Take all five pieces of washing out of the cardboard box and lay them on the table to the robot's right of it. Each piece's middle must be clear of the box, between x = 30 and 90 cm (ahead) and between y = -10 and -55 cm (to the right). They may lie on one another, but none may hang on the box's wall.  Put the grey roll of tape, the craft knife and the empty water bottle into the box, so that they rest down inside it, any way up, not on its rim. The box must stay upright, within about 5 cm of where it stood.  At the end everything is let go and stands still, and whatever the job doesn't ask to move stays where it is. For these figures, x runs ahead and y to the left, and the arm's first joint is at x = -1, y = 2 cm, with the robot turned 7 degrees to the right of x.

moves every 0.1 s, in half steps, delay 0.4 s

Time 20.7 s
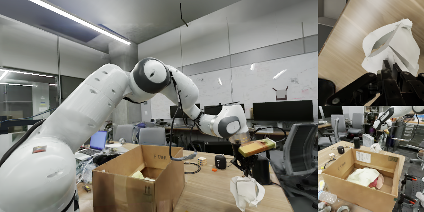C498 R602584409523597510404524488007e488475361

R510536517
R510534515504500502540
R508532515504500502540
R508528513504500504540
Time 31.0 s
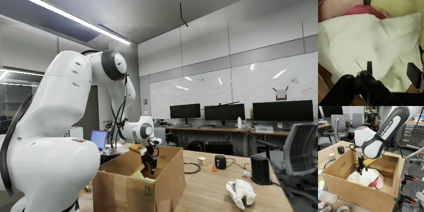C498 R480597456501600499431502573055e446457371

R493520511
R493516511
R495512511
R495510511503500506500
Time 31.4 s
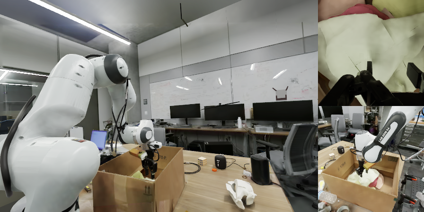C498 R480602456502600499431502573055e447459374

R495508511503500506500
R495508509503500506500
R495506509503500506500
R495506507505500506500
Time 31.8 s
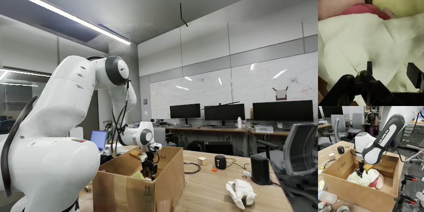C498 R480604456502600498431503572055e447460375

R495504509505500506460
R495502509505500506460
R495502507505500506460
R495502507505500506460
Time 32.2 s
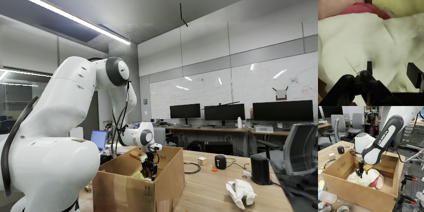C498 R480605456502600498431503573055e447461376

R496502504502498504465
R498502502502498502473
R498500502500498502482
R498500502500498500490
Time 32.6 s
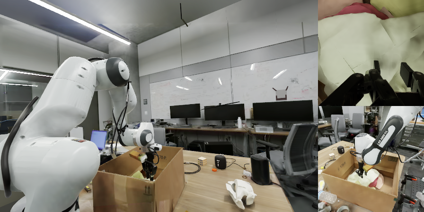C498 R480606457501600499432502573031e447461376

R498500500500500500491
R498500500500500500491
R500500500500500500492
hold
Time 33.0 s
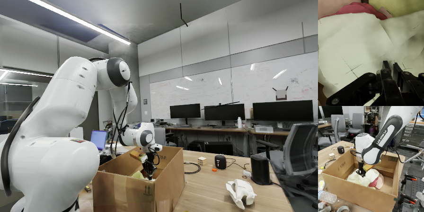C498 R480606457500600500431500573008e448461376

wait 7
R494452497
R489404495
R486358487
R485324478
R491358473
R494358462
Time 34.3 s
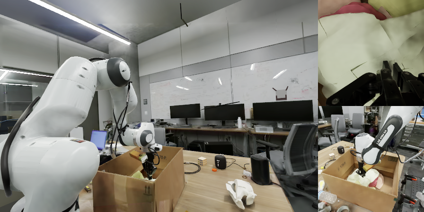C498 R479605458500600501431499573008e448460375

R495362454496504496492
R494352450494504497492
R494336450496504496492
R495326452496504496492
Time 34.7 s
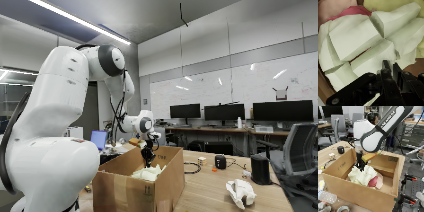C498 R478585459498600502430497571008e445453365

R497322454496504496492
R499372460495504494492
R502424468495506494492
R503472473495506494492
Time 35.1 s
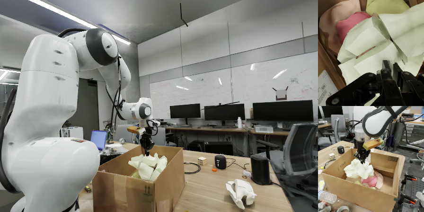C498 R477565456498600502430497571008e443447353

R504496479493506495492
R504502481493504495492
R504502481493504495492
R502500486496504496492
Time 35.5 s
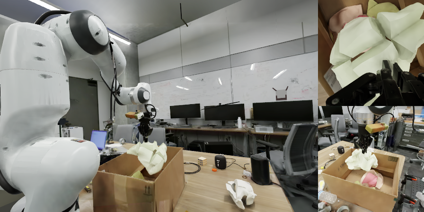C498 R477546453498600503430496571008e441443342

R501498490
R501498492
R501496494
R500496496
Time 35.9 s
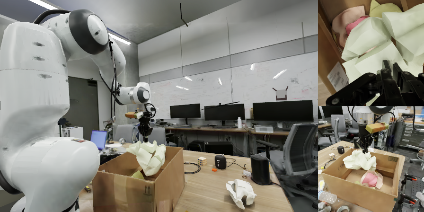C498 R477546452499600501430499572008e441443342

R498496496
R498496498
R498498498
hold
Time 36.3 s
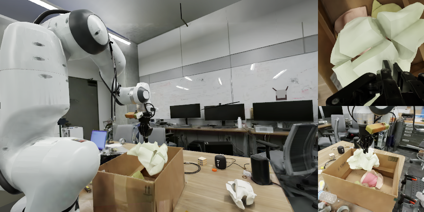C498 R477546451500600500431500573008e441443342

hold
hold
hold
hold
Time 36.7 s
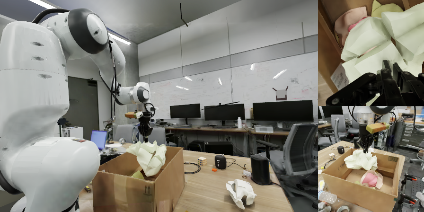C498 R477546451500600500431500573008e441443341

hold
hold
hold
hold
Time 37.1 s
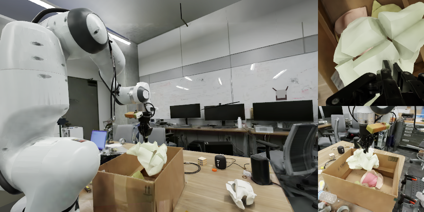C498 R477546451500600500431500573008e441443341

hold
hold
hold
hold
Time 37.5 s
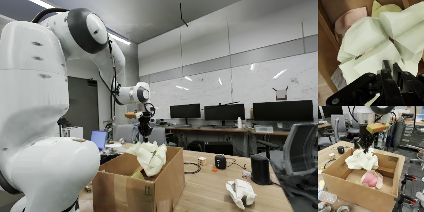C498 R477546451500600500431500573008e441443341

hold
hold
hold
hold
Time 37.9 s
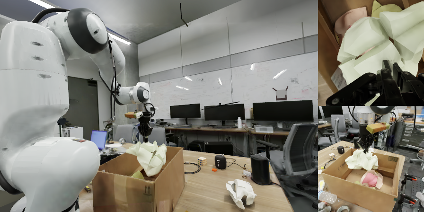C498 R477546451500600500431500573008e441443341

hold
hold
hold
hold
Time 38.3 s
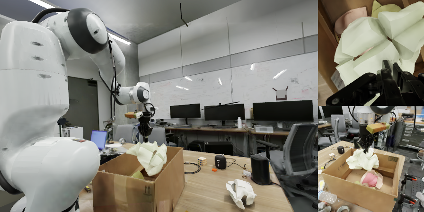C498 R477546451500600500431500573008e441443341

hold
hold
hold
hold
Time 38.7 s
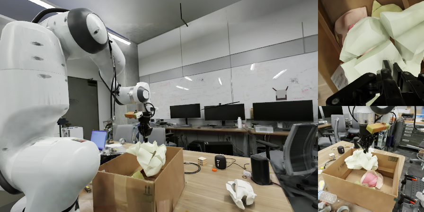C498 R477546451500600500431500573008e441443341

hold
hold
hold
hold
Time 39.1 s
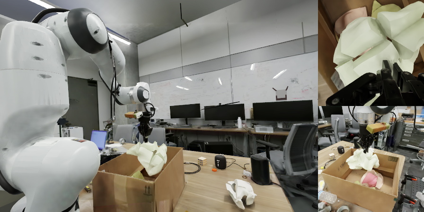C498 R477546451500600500431500573008e441443341

hold
hold
hold
hold
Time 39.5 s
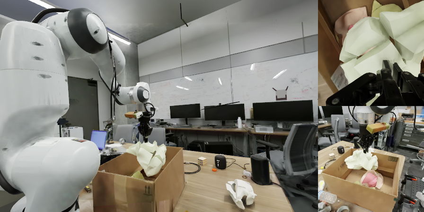C498 R477546451500600500431500573008e441443341

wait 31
R501452492
R500404486
R511362471
R519338454
R542346431
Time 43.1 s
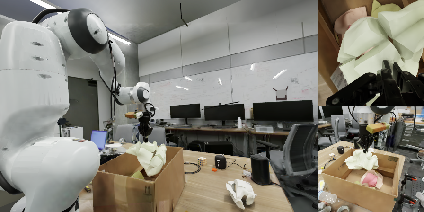C498 R477546451500600501431500573008e441443340

R563362416
R577406413
R583442414
R581468420494498497492
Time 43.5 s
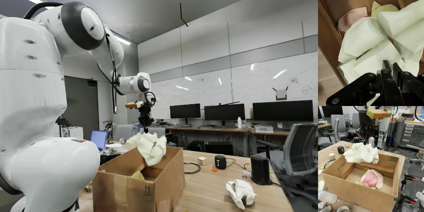C498 R479529450500600501431499573008e440442336

R559484437494498497492
R559492439494498497492
R563498436496498496492
R572500429496496496492
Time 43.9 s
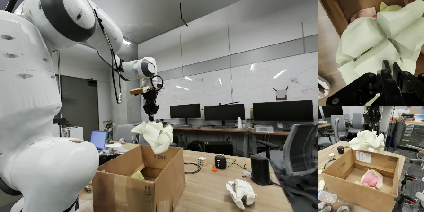C498 R490513439499600503431497573008e439441328

R559500437
R559504435
R561506433
R568510428
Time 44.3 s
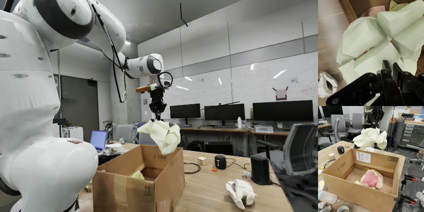C498 R500513433499600502431498572008e440441326

R555510437
R557514435
R559520437496498498492
R567524432
